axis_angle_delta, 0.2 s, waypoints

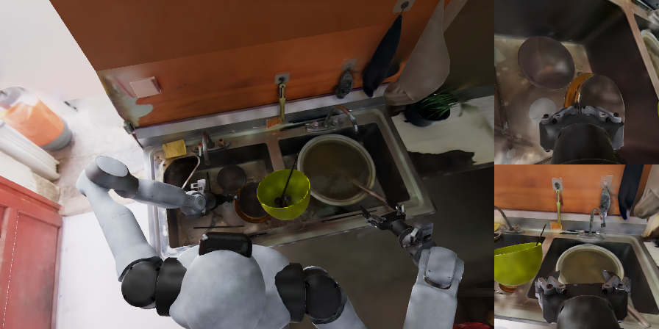R 297 -462 416, 77 28 -58, 35 -94 2, 90. L 404 23 102, 35 -55 -75, -8 -82 57, 3. Camera -19 -43 1409, 41 2 -91, 3 -100 -1

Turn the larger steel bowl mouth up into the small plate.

left position: -0.2 0.0 -0.4; rotation: -0.06 0.97 0.22 0.3; gripper: 0.0
